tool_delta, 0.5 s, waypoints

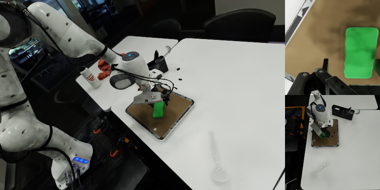R -151 580 515, 3 100 2, -98 3 21, 80. Camera 642, -29 64 71, 91 41 0

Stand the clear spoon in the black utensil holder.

R644394447495472494486
